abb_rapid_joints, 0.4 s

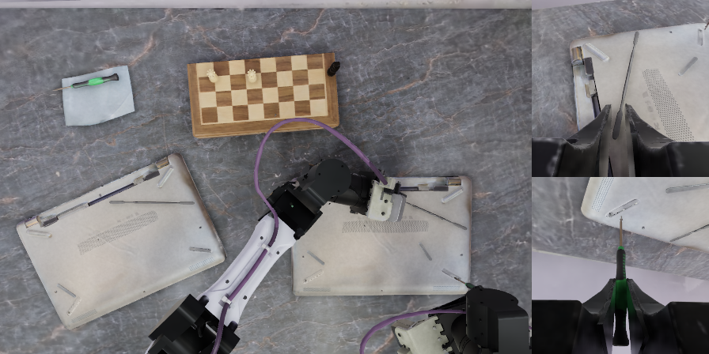R joints 4 72 53 -65 13 -110, 233 -356 114, 13 -22 -97, 91 42 2, 12. L joints -42 161 127 25 59 9, 391 -248 48, -21 -97 -8, -98 21 0, 12. Camera 457 5 739, -3 0 -100, 0 -100 0
T_ROB_R: MoveAbsJ [4.3,71.9,53.1,-64.9,13.2,-110.4], vmax, fine, tool0;
T_ROB_R: g_MoveTo 11.7;
T_ROB_L: MoveAbsJ [-42.4,161.4,126.8,24.7,59.2,8.6], vmax, fine, tool0;
T_ROB_L: g_MoveTo 12.2;

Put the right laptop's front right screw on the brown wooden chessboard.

T_ROB_R: MoveAbsJ [-6.3,70.1,57.5,-61.8,-19.7,-101.9], vmax, fine, tool0;
T_ROB_R: g_MoveTo 0.0;
T_ROB_L: MoveAbsJ [-40.5,139.8,112.0,-23.5,53.6,44.5], vmax, fine, tool0;
T_ROB_L: g_MoveTo 14.0;
